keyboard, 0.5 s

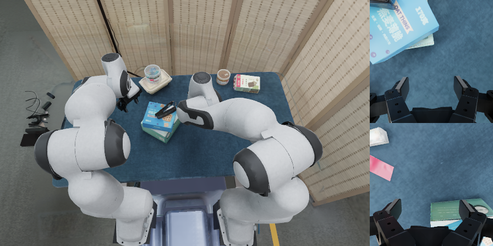R 52 988 552, -5 100 4, -61 0 -79, 81. L -274 969 599, 4 100 -7, -65 -3 -76, 62. Camera 1168, 1 89 46, 100 -1 0

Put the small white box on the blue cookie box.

R> d51 f26 w19 k1 q4 l1 L> a42 r8 s34 q4
